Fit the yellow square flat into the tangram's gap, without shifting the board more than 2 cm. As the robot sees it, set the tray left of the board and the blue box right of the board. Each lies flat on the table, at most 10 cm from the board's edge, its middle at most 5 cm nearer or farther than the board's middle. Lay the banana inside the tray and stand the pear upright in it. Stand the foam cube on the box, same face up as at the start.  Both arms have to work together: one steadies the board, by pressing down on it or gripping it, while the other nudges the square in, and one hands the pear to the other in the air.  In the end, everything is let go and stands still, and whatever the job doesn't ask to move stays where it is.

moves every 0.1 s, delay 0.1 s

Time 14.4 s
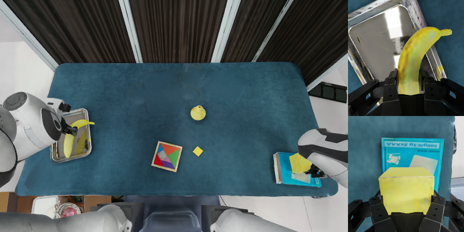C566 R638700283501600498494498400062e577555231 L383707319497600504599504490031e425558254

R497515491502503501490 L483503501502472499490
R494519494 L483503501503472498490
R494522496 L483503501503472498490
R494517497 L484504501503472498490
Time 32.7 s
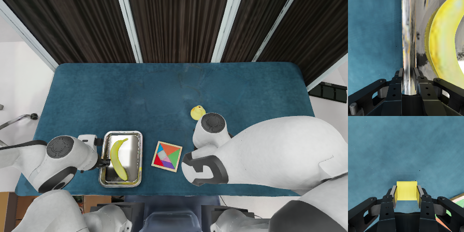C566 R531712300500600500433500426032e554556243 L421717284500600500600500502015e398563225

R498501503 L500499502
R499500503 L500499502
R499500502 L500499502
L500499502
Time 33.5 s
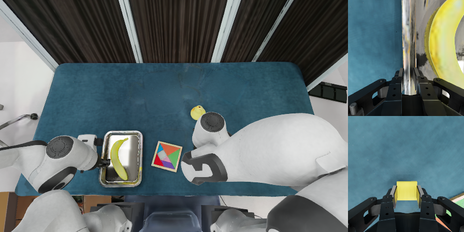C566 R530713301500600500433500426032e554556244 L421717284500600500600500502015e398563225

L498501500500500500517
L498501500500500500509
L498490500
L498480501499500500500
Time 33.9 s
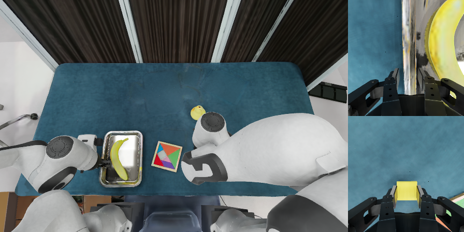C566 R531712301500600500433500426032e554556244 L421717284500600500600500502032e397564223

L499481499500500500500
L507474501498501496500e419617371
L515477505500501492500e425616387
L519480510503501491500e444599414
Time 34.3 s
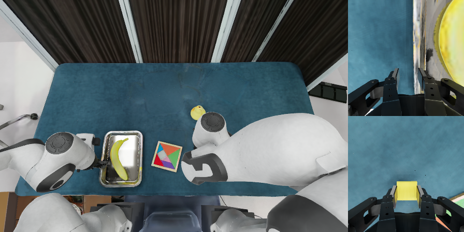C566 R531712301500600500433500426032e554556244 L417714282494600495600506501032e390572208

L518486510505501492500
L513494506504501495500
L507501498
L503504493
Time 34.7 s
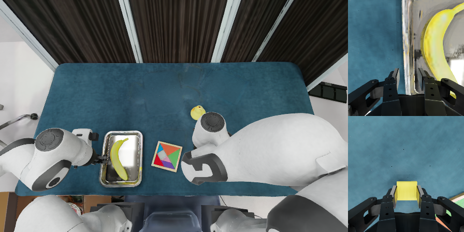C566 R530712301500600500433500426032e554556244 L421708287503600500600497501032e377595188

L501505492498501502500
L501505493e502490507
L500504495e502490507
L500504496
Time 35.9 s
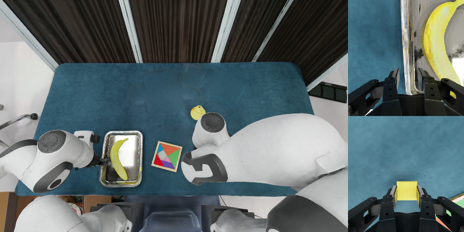C566 R531713301500600500433500426032e554556244 L421710284502600498600498500032e377594188

L501499502e499499503
L501499502e499499502
hold
hold
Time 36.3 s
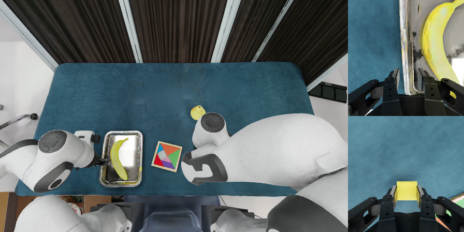C566 R531713301500600500433500426032e554556244 L422710285502600498600498500032e377594189

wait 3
L500492501500501500500
L501484502499502499500
L507481504499506497500
L514478506499510494500e486541485
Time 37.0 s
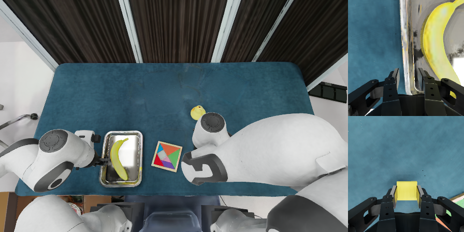C566 R531713301500600500433500426032e554556244 L421709285500600498600500499032e377594189

L523482509499516490500e479544494
L530486510498521487500
R489499500500503500490 L535490513498524485494
R479499499500505500490 L535493515497526485494
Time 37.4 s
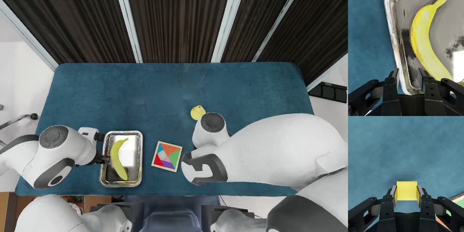C566 R530713301500600500433500426032e554556244 L426705286504600497599496485032e374599189

R464499499500508500490 L531496515497524485493
R453498499499511500490 L528497513497523486500
R450499499499511500490 L524497511497520487500
R448501499498511499490 L523496510498518487500
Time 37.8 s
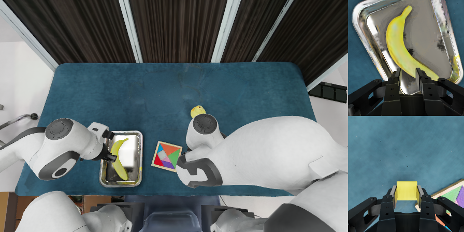C566 R522711300499600502428500431032e552556244 L435706290512599494592487463025e367603198

R448503499498511499490 L522496509498517486500
R447505499497512499490 L523496509498517486500
R460506500497509499490 L519496508498513487500
R460507500497509499490 L522496509499515487495
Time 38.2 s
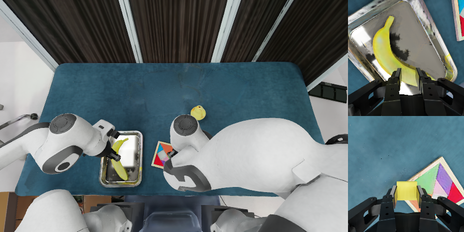C566 R508710299499600502421500438032e549557244 L440706292517598492584481449025e364607205

R459506500498510498490 L525496510499517486495
R462506500498510498490 L524495509499516486500
R464505500498508498490 L528496511499519484500e484543520
R468505500498507498490 L531496513500521482500
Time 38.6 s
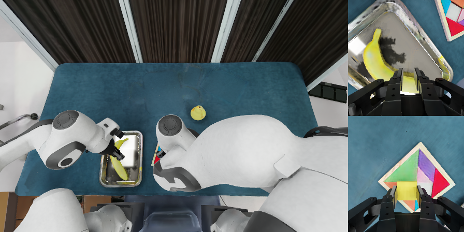C566 R497710298498600502416500445032e546558247 L445707294523597490574476438020e361611210

R478509502498506498490 L534497514501523481500
R487512502498504498490 L537497515501524480500
R494515502498503498490 L538497515502525479494
R498516503498502498490e486509514 L539496515503525479494
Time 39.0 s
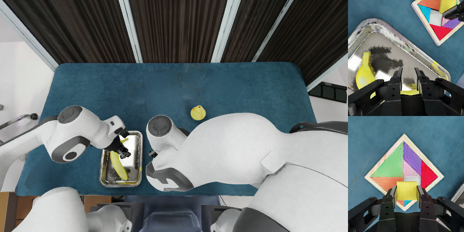C566 R491711298498600501414499449032e543559249 L452707297531594487556471423020e358617217

R498513504e487507510 L539496515503525478492e493536533
R496510504 L539496515504524478500e495531533
R494507502 L538497515504524478500
R494505502 L536498515505523480500
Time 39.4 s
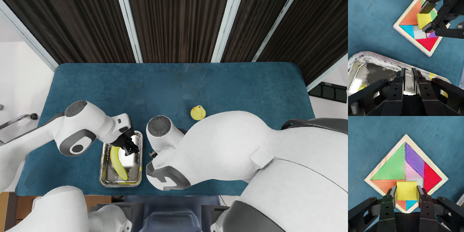C566 R492713298500600500414500449032e541560250 L462708300541590483532468411012e356624227

R495505503 L537498515506523479500e500527533
R496505503 L538497515506523478500e501527533
R497505502 L538497515506522477494
R498503501e492502499 L537498515507522478494
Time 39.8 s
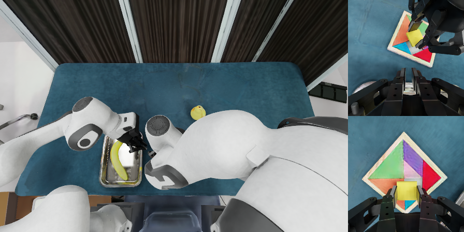C566 R491714299500600500413500450032e540561251 L470708304549585480507473404011e356627236

Re493501496 L537497515508521478492e504529531
L539497515508521476500e506528532
R499498499 L538497514508520477500
R501498499 L534499514507518479500
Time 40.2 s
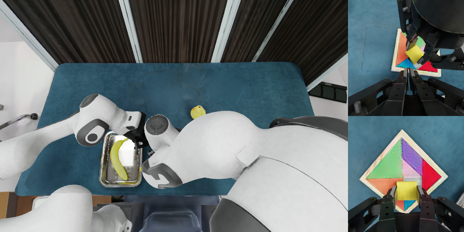C566 R490715299500600499413500451032e538562251 L479709308557578476483483403003e358630245

R502498501 L528497511505514483500e506518524
R502498501 L525498510504511484500e506515521
R502498500 L521500508503509485490
R501498499 L517503506503508488497
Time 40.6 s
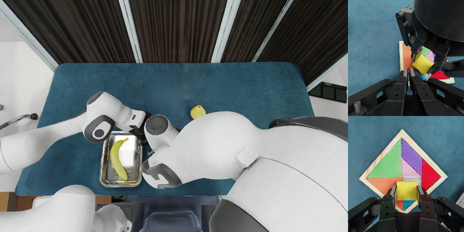C566 R490715299500600499413500450032e538562251 L486709310563573474468493405003e359632252

R501498499 L512502505501506490497e504503512
R501498499 L510502504500504491500e504500511
R501498499e497498493 L508504503499503492500
R501498499e497498493 L504507502500503494500
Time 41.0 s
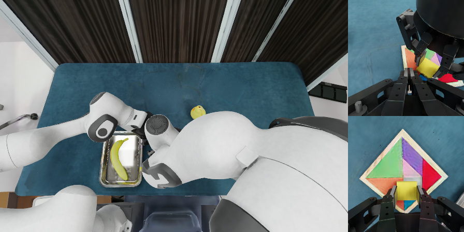C566 R490715299500600499413500450032e538562251 L489710311566570473464498407001e361633255

R500498498 L502509502500503495499
R500498498 L502507502500503496499e505492511
R501498498 L502504502499503496499e504491510
R502499499 L502502501499503497499
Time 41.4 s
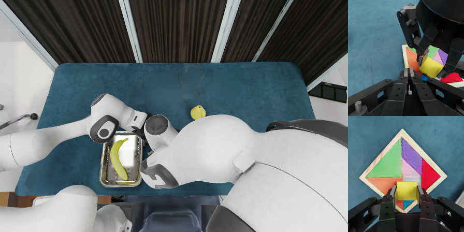C566 R490715299500600500414500450032e537562250 L490713312568568473463499407001e361633257

R502500499 L499502501499503498499
L498501501
L498501501
L498501501
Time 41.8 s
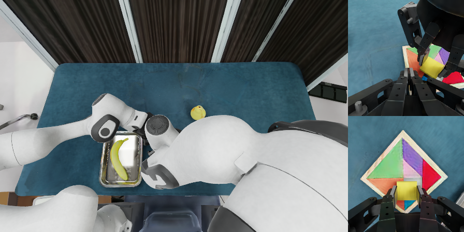C566 R491715299500600500413500450032e537561249 L490713312568567472462499407001e362632258

hold
hold
hold
hold
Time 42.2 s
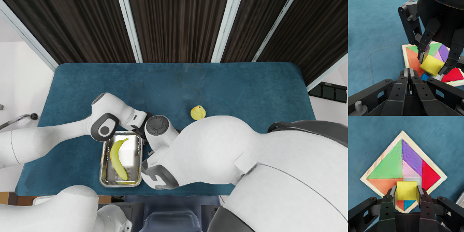C566 R491715299500600500413500450032e537561249 L490713312569567471461499408001e362631259

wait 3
R500502500 L501501499
R500503500 L501502499
R499505500 L501502499
R499506500 Le502494503
R499508499 Le502492503
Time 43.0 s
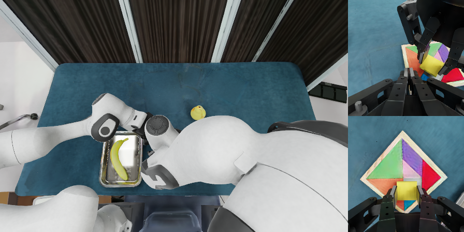C566 R491715299500600500413500450032e537561249 L490714312569566470461499408001e362631259

R499509499
R499509499
R499509500
R499509500 L499501499
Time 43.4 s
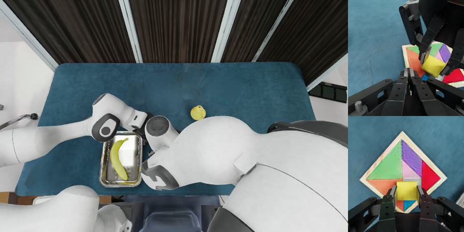C566 R491715298500600500414500450032e537561249 L490714312569566470461499408001e363630260

R499508501 L500503499
R499508501 L500505499
R498506501 L501507499
R498503502500499500514e493502499 L501507499
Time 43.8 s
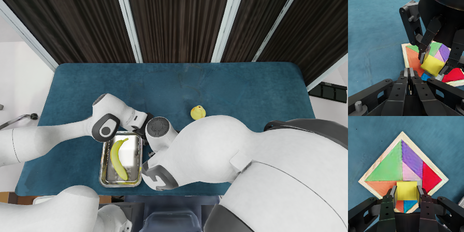C566 R491717298500600500413500450032e536562250 L490715312569567470461499408001e363629261

R497500502500499500513e494501497 L501508500e502499505
R497498502500499500513 L501508501e503498505
R497498502500499500508 L500508501
L500507501
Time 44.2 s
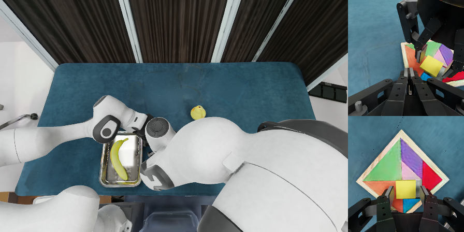C566 R490717298500600500414500450045e534563250 L490717311569566471461499408001e363629261

R502499501 L500505502
R503500500 L500505502
R502500499 L500505502
R501500498 L500505502
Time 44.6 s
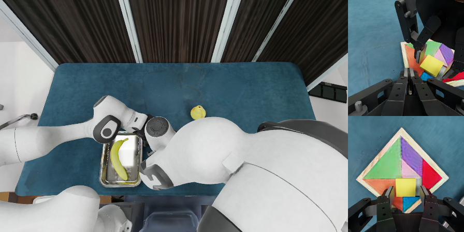C566 R490717299500600500414500449044e534563250 L490717311569566471461499408001e363628262

L500505502
L500504502
L500504502
L500504502
L500504502
L500504502
L500504502
L500504502
R501500501 L500504502
R502501501 L500504502
R502501501 L500504502
R502501501 L500504502
R502501501500500500460 L500504502
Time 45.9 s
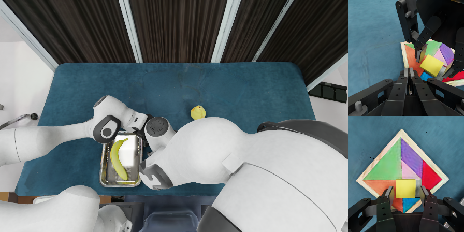C566 R490717298500600499414500449044e534563250 L490717311569566470461499408001e363628262

R502501501500500500460 L500504502
R502501501500500500460 L500504502
R502501501500500500469 L500504502
R502501501500500500468 L500504502
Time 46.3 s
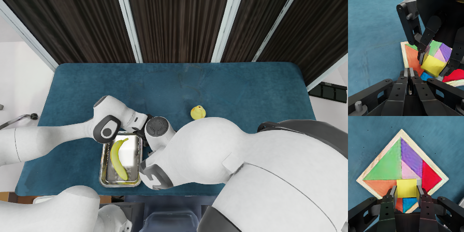C566 R490717298500600499414500449032e534563250 L490717311569566470461499408001e363628262

R502501501500500500468 L500504501
R502501501 L500504502
R502501501 L500504502
L500504502
L500504501
R501500500 L500504501
R500498500 L500504502
R500498499 L500504501
R500498499 L500504501
R500498500 L500504502
R499498501 L500504502
R499498501 L500504501
R499498501 L500504501
R499498501 L500504501
R499498501 L500504501
R499498501 L500504501
R499498501 L500504501
R498498500500500500514 L500504501
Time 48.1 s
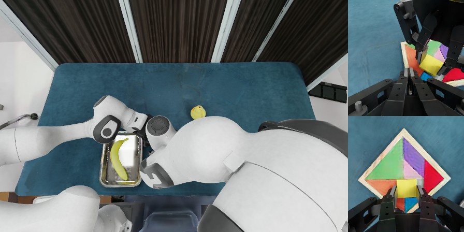C566 R491717299500600499414500450032e534563250 L490717311569566470461499408001e363628262

R498498500500500500512 L500504501
R498498500501500500512 L500504502
R499499499501500500508 L500504501
R499499499 L500504501
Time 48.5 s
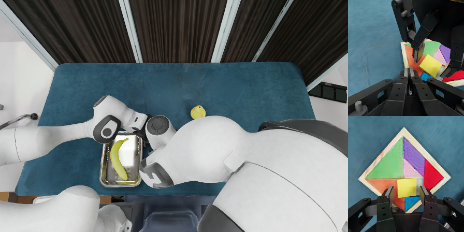C566 R491717299500600499414500450044e534563250 L490717311569566470461499408001e363628262

L500504501
L500504501
L500504501
L500504501
L500504501
L500504501
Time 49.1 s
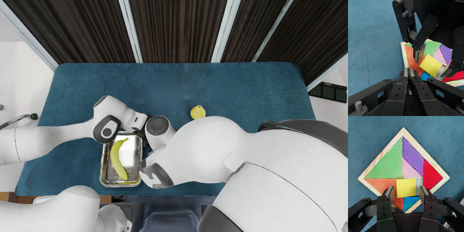C566 R490717299500600499414500449044e534563250 L490717311569566470461499408001e363628262

L500504501
L500504501
L500504501
L500504501
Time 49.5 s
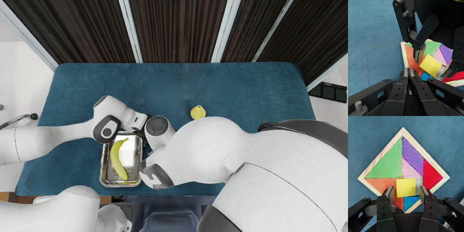C566 R490717299500600500414500449044e534563250 L490717311569566470461499408001e363628262

L500504501
L500504501
L500504501
L500504501
L500504501
L500504501
L500504501
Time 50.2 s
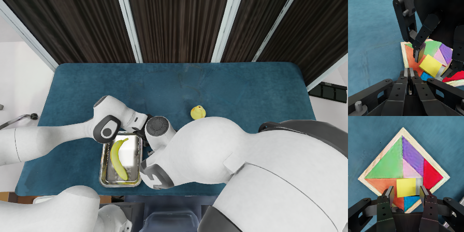C566 R490717299500600500414500450044e534563250 L490717311569566470461499408001e363628262

L500504501
L500504501
R499502500 L500504501
R499503500 L500504501
R499505499 L500504501
R499506499 L500504501
R499506499 L500504501
R498506500 L500504501
R496506499 L500504501
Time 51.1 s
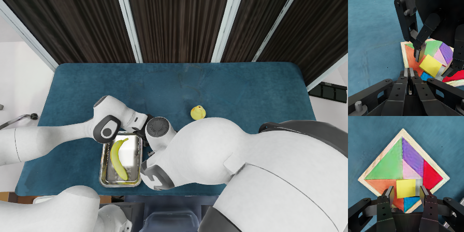C566 R491717299500600500414500449044e534562249 L490717311569566470461499408001e363628262

R495506499 L500504501
R493506498 L500504501
R492506497 L500504501
R492506497 L500504501
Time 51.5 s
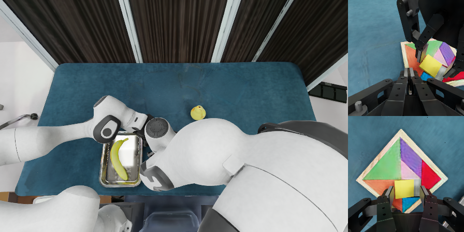C566 R490717298500600501414500449044e534562249 L490717311569566470461499408001e363628262

R491506498 L500504501
R491506498 L500504501
R491506499 L500504501
R491506499 L500504501
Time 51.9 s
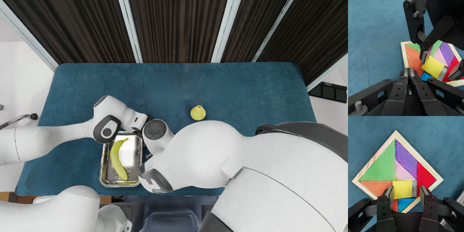C566 R488717297500600501414500449044e533562249 L490717311569566470461499408001e363628262

R490506499 L500504501
R491506500 L500504501
R493506502 L500504501
R494506503 L500504501
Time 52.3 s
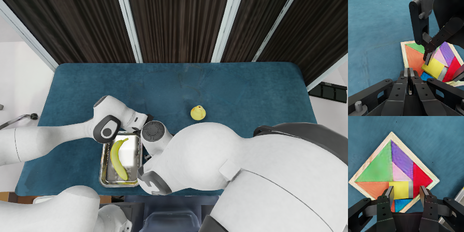C566 R487717295500600501414500450044e533562248 L490717311569566470461499408001e363628262

R495506504e490505502 L500504501
R498500506e495502500 L500504501
R502495508 L500504501
R502495507 L500504501
